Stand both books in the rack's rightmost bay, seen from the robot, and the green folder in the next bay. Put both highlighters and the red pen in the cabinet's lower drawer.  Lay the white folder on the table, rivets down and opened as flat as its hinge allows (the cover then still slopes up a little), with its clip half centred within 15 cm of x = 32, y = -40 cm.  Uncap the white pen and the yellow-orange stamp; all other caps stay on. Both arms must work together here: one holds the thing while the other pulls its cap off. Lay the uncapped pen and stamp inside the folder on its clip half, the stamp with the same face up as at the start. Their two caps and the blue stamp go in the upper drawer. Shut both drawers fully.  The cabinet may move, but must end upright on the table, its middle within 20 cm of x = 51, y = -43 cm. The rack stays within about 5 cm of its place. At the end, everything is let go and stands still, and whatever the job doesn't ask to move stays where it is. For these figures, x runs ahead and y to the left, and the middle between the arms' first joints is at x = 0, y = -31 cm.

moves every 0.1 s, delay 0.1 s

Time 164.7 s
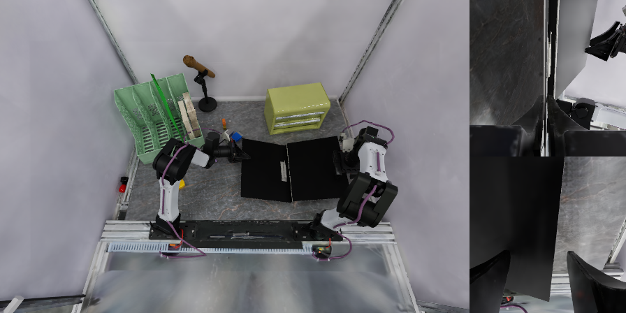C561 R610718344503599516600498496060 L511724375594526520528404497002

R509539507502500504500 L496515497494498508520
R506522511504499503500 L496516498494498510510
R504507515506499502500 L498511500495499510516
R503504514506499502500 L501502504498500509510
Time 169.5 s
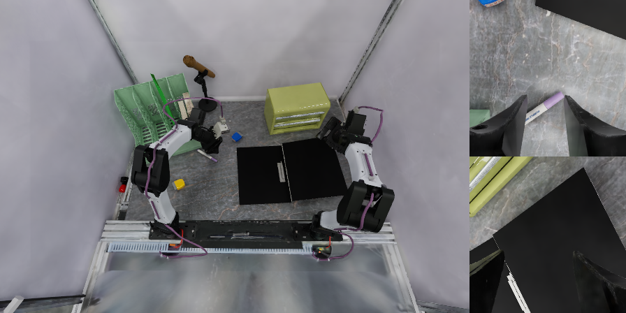C561 R592700385502568573578545457073 L471720384558580516529498404037

R469464551536508536505 L473522488503537531500
R471468545533507536500 L474521487501536530500
R476475541527506536505 L476520487499533528500
R480483537522506535500 L477520487497531526500
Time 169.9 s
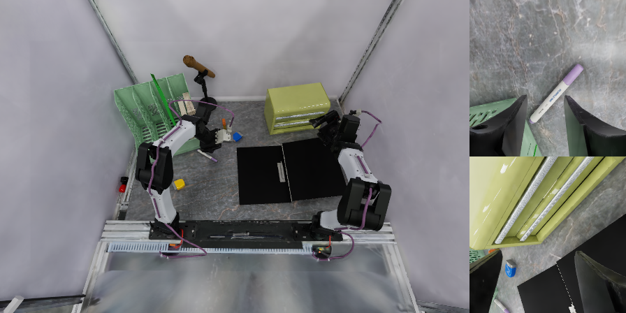C561 R583694398493543590553578467078 L466721386541591510496513401037

R483487533516506533500 L479519487495529524505
R485488530513506530500 L480519486494527523505
R488491527510506528500 L482519486493525521500
R491495526507507526500 L482518485492524520500
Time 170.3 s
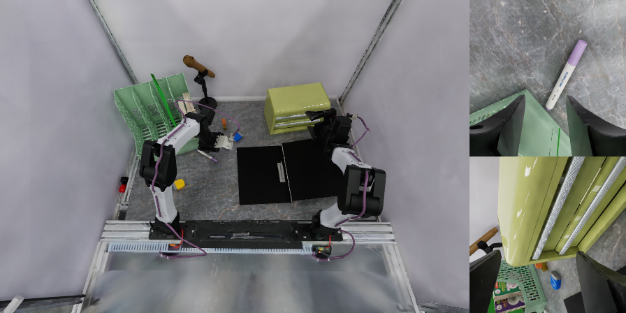C561 R578694408489530595525593473080 L462722387526596506469514406041

R493499525505506521505 L485518486491520518500
R495499525504505517505 L487517487491518516500
R499493520506504511500 L490516486491513513500
R502488514507503506500 L491515485491509510500
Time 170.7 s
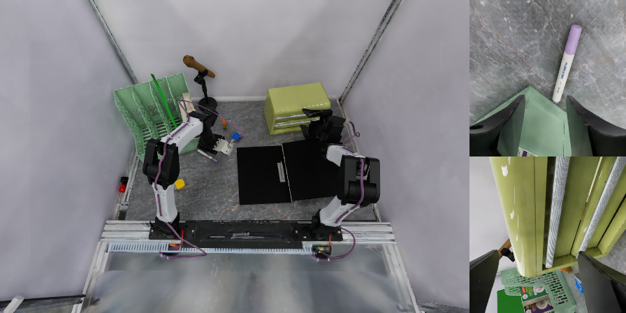C561 R574697414487530594503595470084 L460723387516599503453510412041

R503487508507503502500 L491514484491506509500
R503488506507502500500 L491514484491504508500
R503489506506502500500 L492514485492503507500
R503489506506501499500 L492514485492503507500
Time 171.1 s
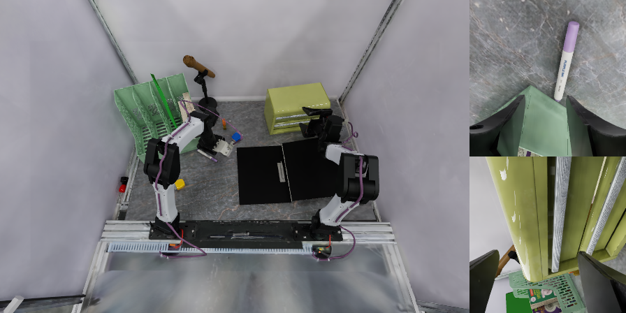C561 R574697415487528595499596471084 L460724387513599502449508414041

R503491505506501499500 L493512486492502506500
R502493504504501499500 L494509488494502504500
R502497502 L496504492496501503500
L498500496
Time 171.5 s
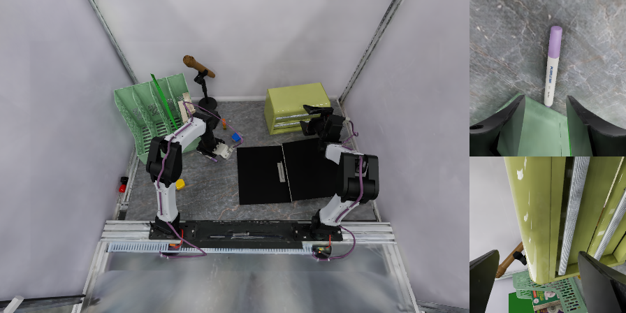C561 R575694416488524596499597476084 L458727384508600495447500415041

L499500498
R500502500
R500502500
R500502500
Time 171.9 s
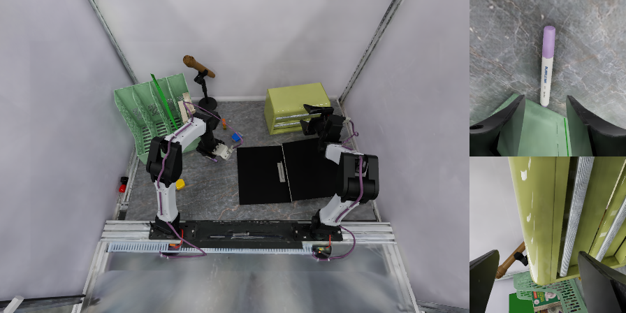C561 R575694416489523597499597477084 L458727383507600494447499415041

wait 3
R498504505
R497507510500499500500
R496502515503498500500
R495496517506498500500
R495490514510498500500
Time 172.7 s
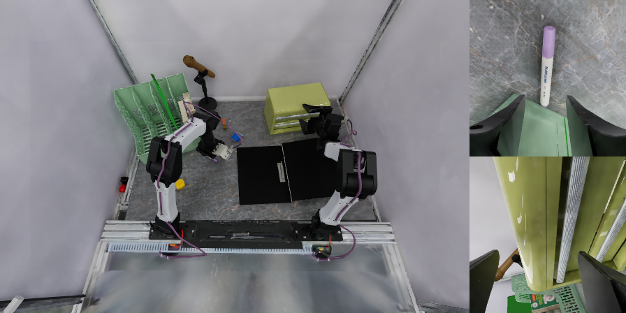C561 R575696420488524596499597476084 L458727383507600494447499415041

R495488512514498501500
R495491508515498502500
R496493506516498502500
R495499503513498502500
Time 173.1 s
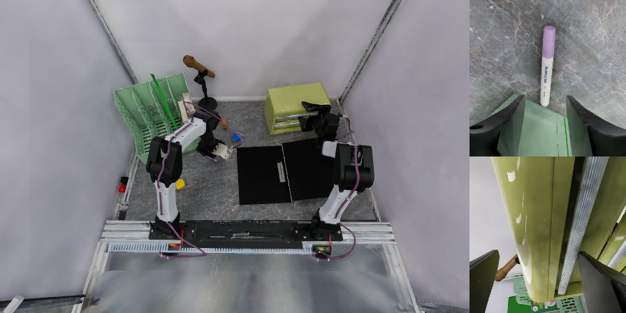C561 R574696424488515598499599485084 L458727383507600494447499415041

R494507501510498502500
R494507498506498502500
R495506496504498502500
R495503495502499501494
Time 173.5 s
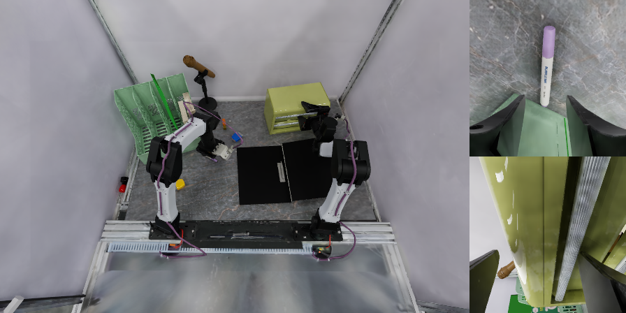C561 R574697426487506599498600493084 L458727383507600494447499415041

R495501495501499501494
R495509494497499501488
R496517494494499501488
R497517492489499500488
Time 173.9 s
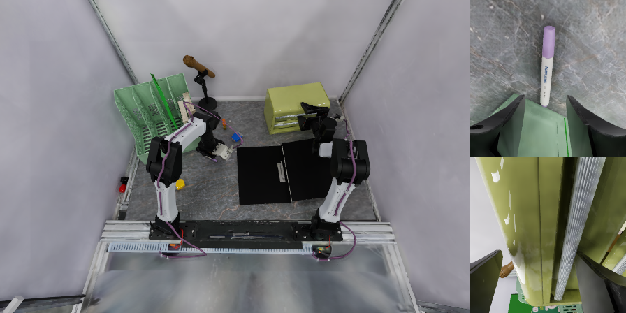C561 R574698426487506599498600494074 L458727383507600494447499415041

R499516491485500500488
R499515489482500499488
R500515488479500498488
R500515487477499498494
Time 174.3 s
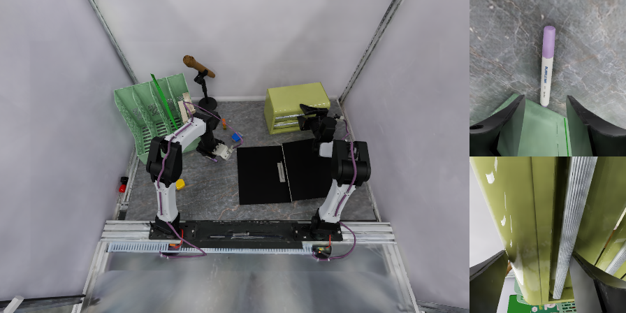C561 R573699425487511599498599488065 L458727383507600494447499415041

R500516486476499498494
R500516485475499498494
R501515484475499498504
R501508486478499498500
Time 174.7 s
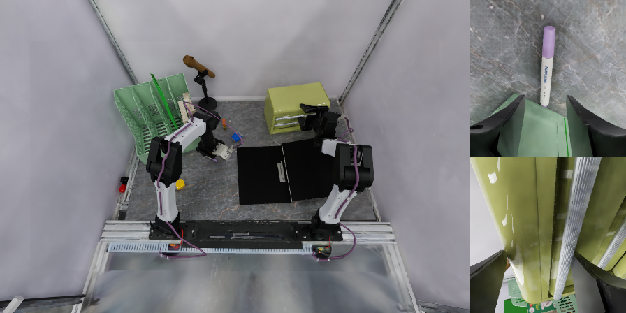C561 R573699424488525596501597475068 L458727383507600494447499415041

R500502488482499498504
R500502489486500499500
R500503488489500500504
R500504488491500500500
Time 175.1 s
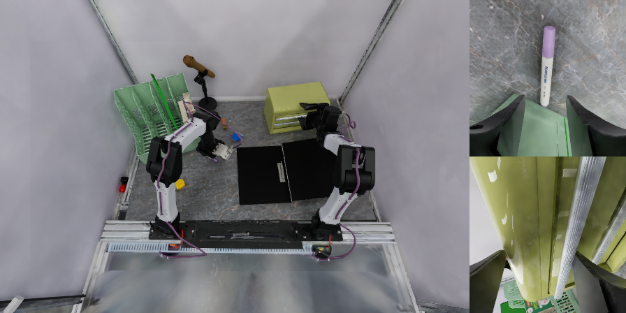C561 R573698424487535593502594465071 L458727383507600494447499415041

R500503489492500500500
R500493494498500500514
R500483498503500501514
R500480496510499502510
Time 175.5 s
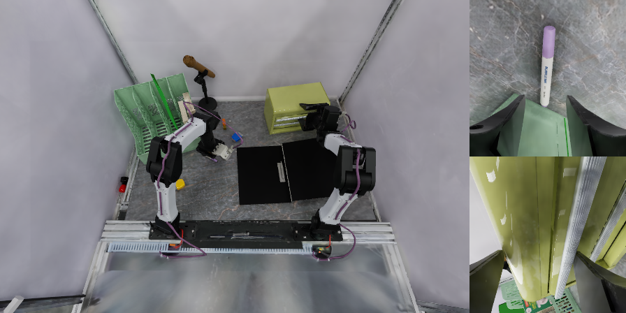C561 R573699423488538592503592462078 L458727383507600494447499415041

R500480494516499502500
R501481491520499503500
R501485488522499503500
R501481489524499503500
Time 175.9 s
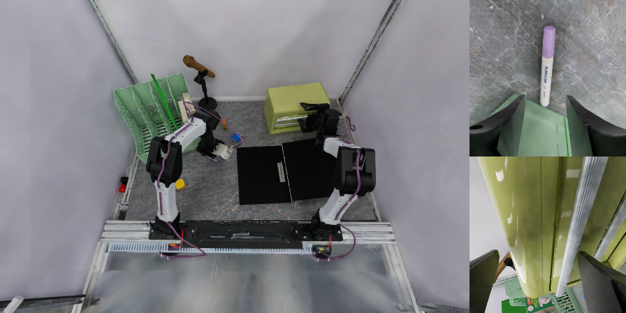C561 R573698422488529595501596471084 L458727383507600494447499415041

R501480490525498503500
R502493491520499503500 L502500503502502499500
R502507491514499503500 L503500507503503499500
R502504492511499503500 L498508509503504499500
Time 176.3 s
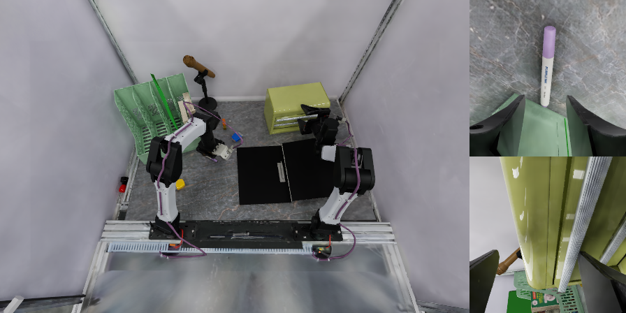C561 R573696419487512598499599488084 L458727384507600494447499415041

R502498494509499502500 L493517509503505499500
R503500495507498501494 L491528502500504500500
R503508496505499500494 L490535496497503501500
R503523495500499501488 L494527498497502501500
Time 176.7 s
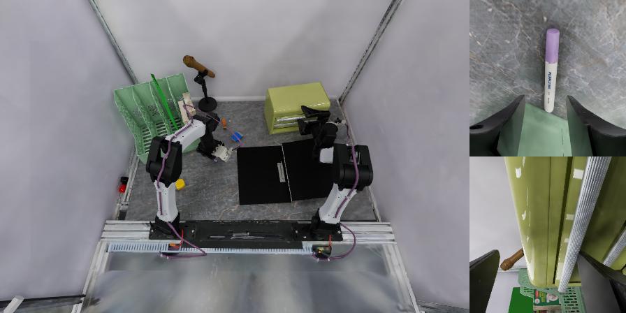C561 R573696419487504599498600496081 L457731384508600495444501417041

R503529495498499501488 L497517500
R502524497498499501488 L499508502
R501516500499499501488 L498503502
R502508499500499501488 L498503500500501500494
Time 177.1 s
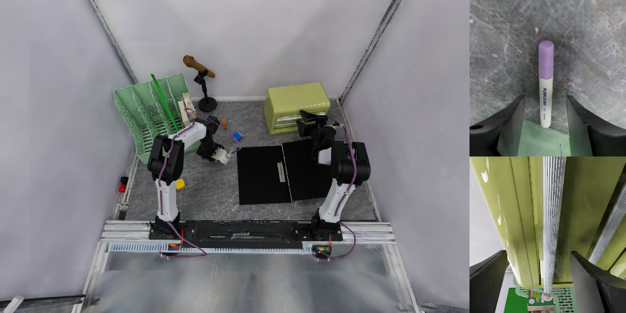C561 R573702419487505599498600495065 L457736384507600494443499418041

R501504498500499500488 L497503500500501500494
R502502498501499500488 L497503499500501500488
R502503498500499500488 L497502499500500500488
R501502498500499500488 L499501500500500500488
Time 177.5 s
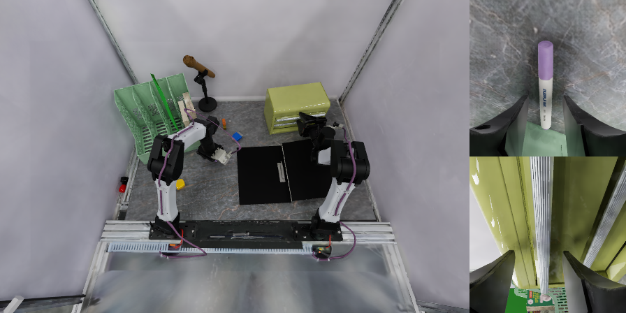C561 R573703419487505599497600495048 L456737384507600494442499418031

R501503498500499500488 L500500500500500500488
R502503498500499500488 L500499500500500500488
R502503498500499500488 L500499500500500500488
R501503499500500500488 L500499500500500500491
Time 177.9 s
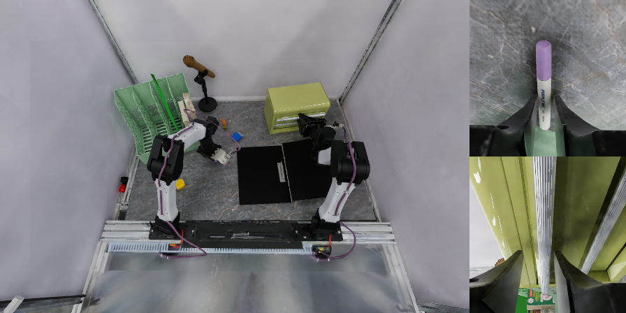C561 R573703419486504599497600495032 L456737384507600494442499418014

R500504499500500500488 L501499501500500500493
R499503499500500500488 L500499501500500500495
R499501499500500500488 L501499501500500500495
R499499499500500500490 L501499501500500500504
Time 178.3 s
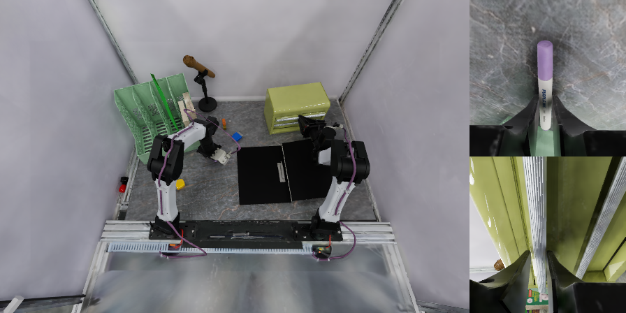C561 R573704419486505599497600494015 L456737384507600494442499418011

R499497499501500500492
R499497500501500500493
R500497500501500500495
R500497500501500500504
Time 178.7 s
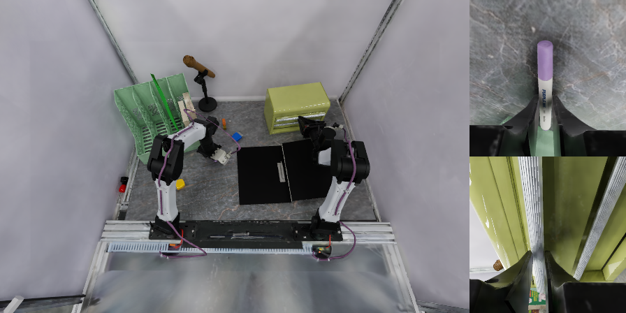C561 R573705419486505599497600494013 L456737384507600494442499418011

R501497500
R500497500
R500497500
R500497500
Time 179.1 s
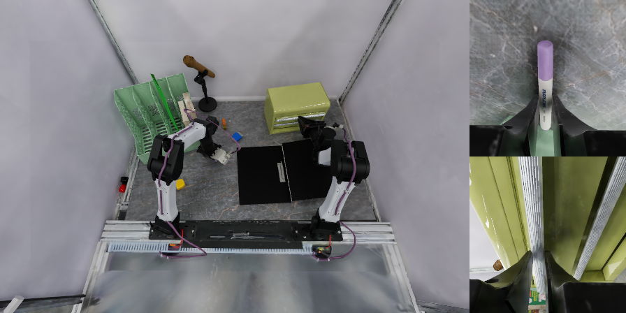C561 R573705419486505599497600494013 L456737384507600494442499418012

R500497500
R500497500
R500497500
R500497500
R500497500
R499497500
R500497500
R500498500
R500498500
R499498500
R501496485502499500490 L500500501501500500490
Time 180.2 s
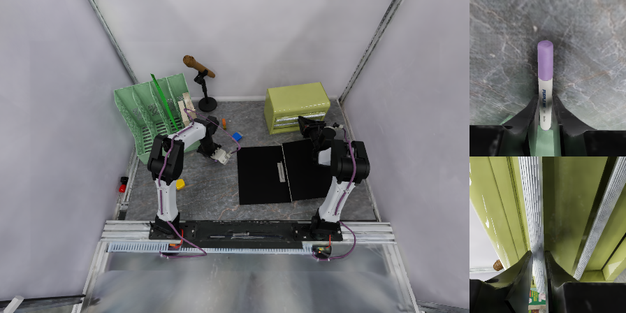C561 R573705419486505599497600494013 L456737384507600494442499418012

R502494470
R502493466503498500490
R503495463501498500490
R504496462
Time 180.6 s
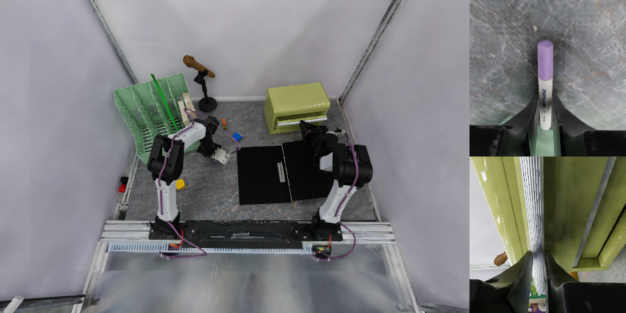C561 R575705411487505599498600495013 L456737384507600494442499418012

R503497466
R503497471500499500490
R503498477
R503498480 L497500495498500501490
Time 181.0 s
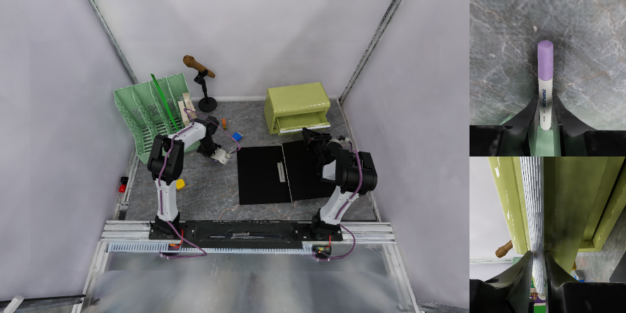C561 R576705400487505599498600495013 L456737384507600494442499418012

R502498483 L495500489496500502490
R502498491 L495489489496500502490
R501498495 L496480490496500502490
R500498498 L496473491497500502490
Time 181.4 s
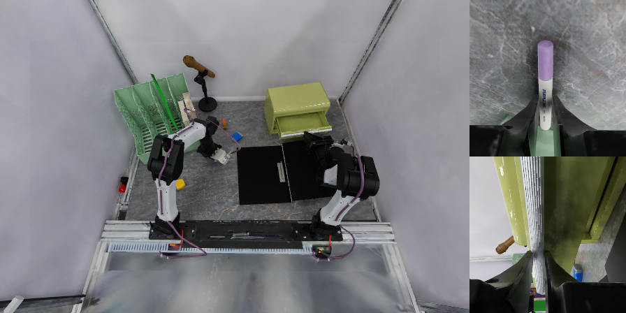C561 R577705396487505599498600495013 L456737383507599492442497418012

R500498499500499501530 L499469498
R500498499500499501530 L499470501501500500490
R501498499500499501527 L499472501502500499490
R501503500 L499475500
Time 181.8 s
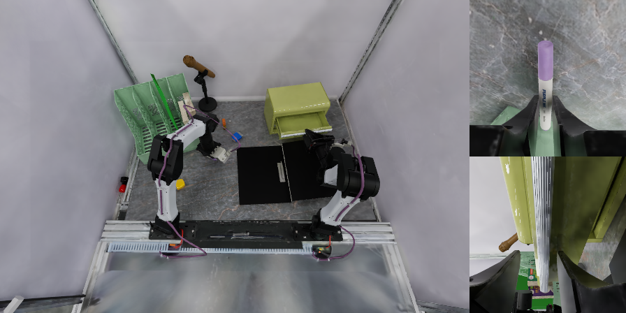C561 R576703395486502599498600497040 L456732383506599490442495418012

R501508500497500501500 L500475500503500499490
R500508501496501501500 L501473502504500499490
R500508501496501500500 L501473503504500499490
R501508501497501500500 L501473504504500499490
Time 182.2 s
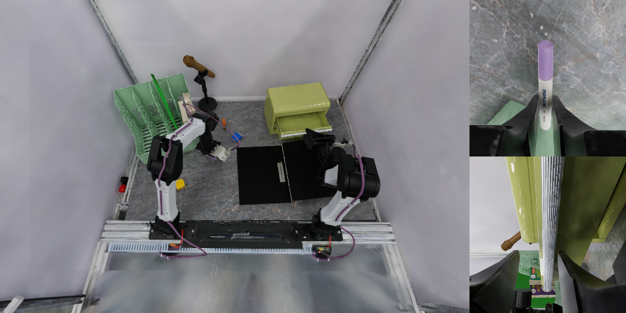C561 R577702395485502599497600498041 L456730384506599491442496418012

R501507501497501500500 L500476502504500499490
R501505501 L499480500503500499490
R500505500 L498482499
R501503500 L499483499
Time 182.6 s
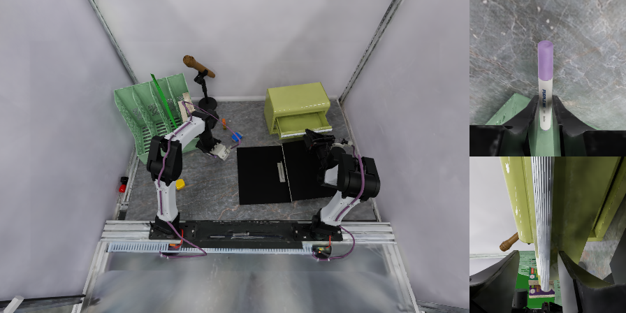C561 R577703395485504599497600496041 L456728385507599492442497418011

R501502500 L499484499
L500484499
L499485500
L500489501
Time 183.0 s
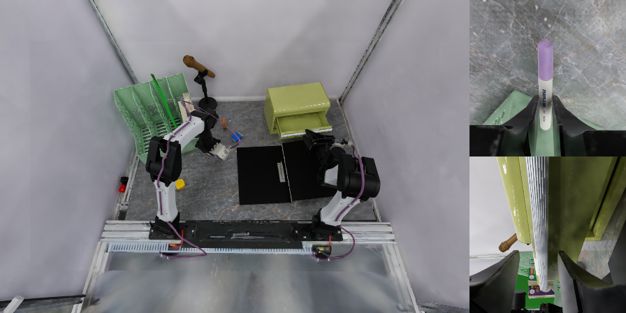C561 R577704395486505599497600495041 L456725384507599493442498418011

L500495501
hold
L499503499
L499503500
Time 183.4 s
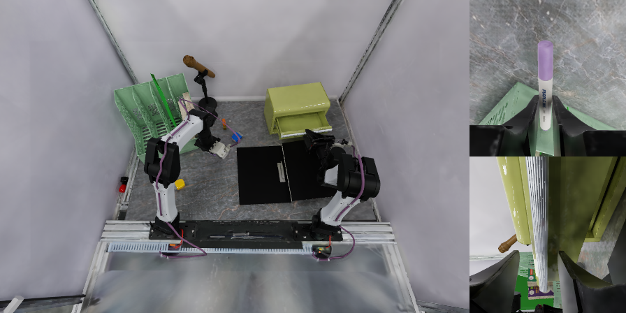C561 R577704395486505599497600495041 L456723384508600494442500418011

L500503500
L500503500
L500503500
L499503500
L500503500
L500503500
L500503500
R495506484496495499500 L500503500
R489512467491491497500 L500503500
R468510459489481494500 L500503500
R450502461490473491500 L500503500
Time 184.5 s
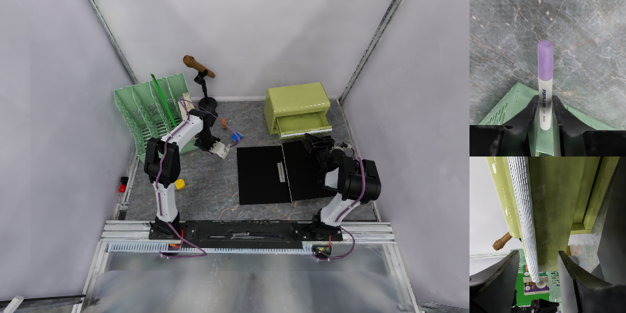C561 R576707390484510598499599489041 L456723384507600494442500418011

R431498470492465489500 L500503500
R419504473489460488500 L500503500
R414503478489458488500 L505503497498498497490
R416496481491459489500 L509503494496497494490
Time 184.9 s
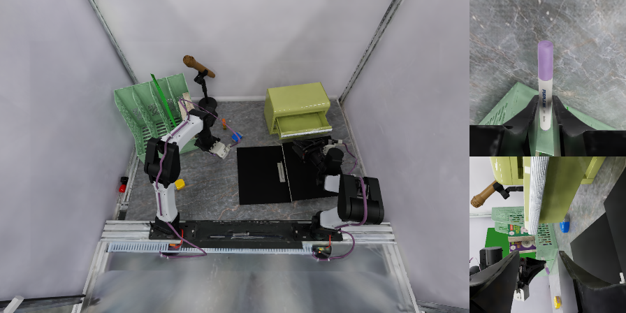C561 R558704382457518589513598486041 L456723384507600494442500418011

R421492480492460490500 L518493488495492486490
R425492477492462492500 L525483482494488480490
R430493475491465494500 L530475478493482478490
R433497474488467495500 L531467475493479478490
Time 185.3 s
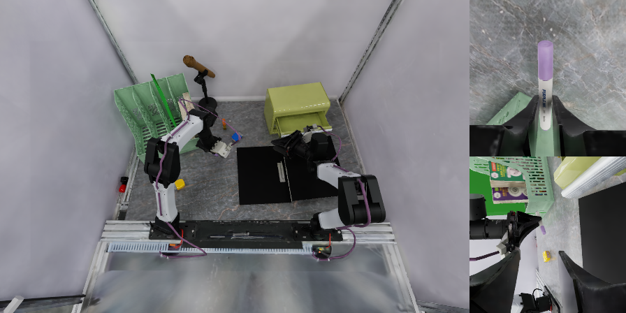C561 R533700378430527566528596491041 L460723382517598491446502416011

R439500473486469497500 L535463473493477481490
R444498474487471498500 L538464471492476484490
R452497475487474499500 L541468469491478487490
R456496476488476500500 L544470469490480488490
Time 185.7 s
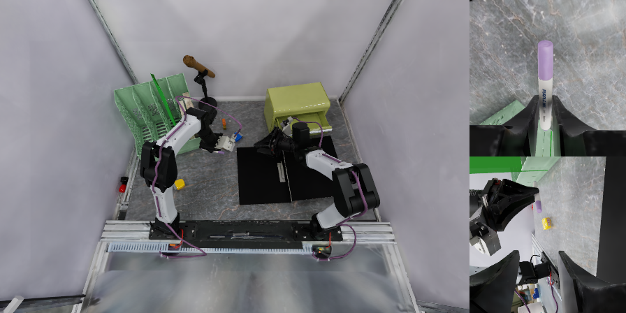C561 R515699374416534541534594492041 L468715377533594492464504407011

R460494480489479501500 L540470474492483489490
R463493484491481501500 L534469479495486489490
R475494487493486501500 L524471487498489491490
R486495489495490501500 L516473492500493492490
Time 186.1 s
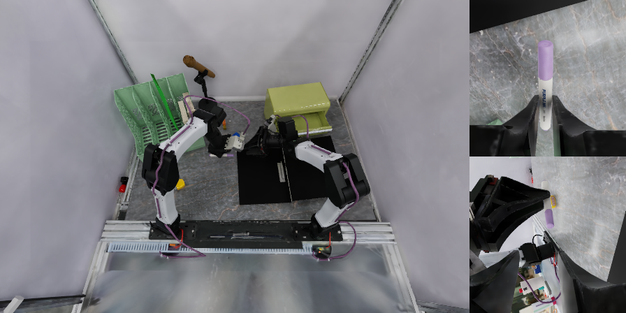C561 R503698371410537523537593492041 L478712370539591488477497403011

R495496490496493502500 L511477497501495493490
R496495492496495502500 L509480499502497494490
R496494494497495502500 L508481499502498494490
R496495494497496502505 L508481499502498494490
